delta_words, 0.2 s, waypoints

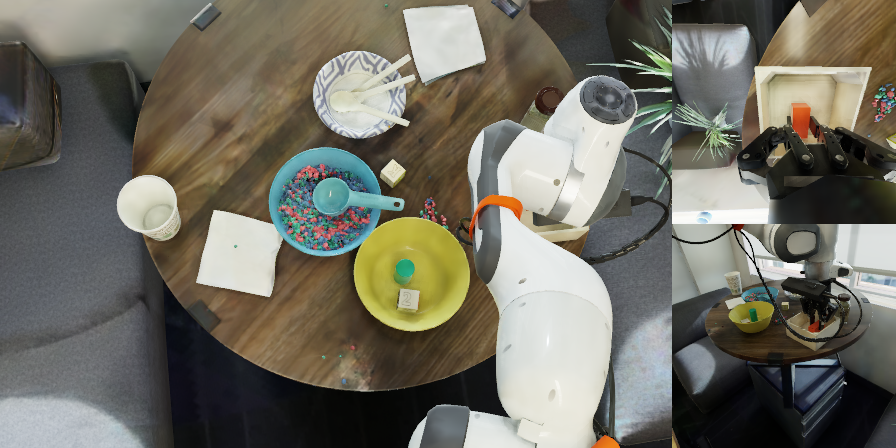R 322 1222 383, 0 100 0, -99 0 -11, 36. Camera 1255, 0 97 25, 100 0 0

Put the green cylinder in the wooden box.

R left 3 up 26 near 4 tipaway 0 open 7
